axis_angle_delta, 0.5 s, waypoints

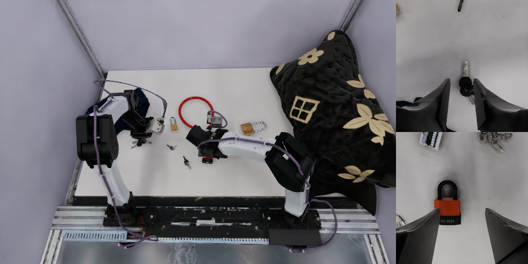R 265 -17 58, 55 -7 -83, -7 -100 3, 64. L 339 278 49, -10 -41 -91, -97 23 0, 32. Camera -163 2 965, 50 5 -87, 2 -100 -4

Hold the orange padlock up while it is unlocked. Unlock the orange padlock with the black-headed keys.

right position: 0.1 0.0 0.4; rotation: 0.53 -0.77 -0.35 0.9; gripper: 6.4
left position: -0.2 0.1 0.1; rotation: 0.35 0.76 0.54 0.5; gripper: 3.2
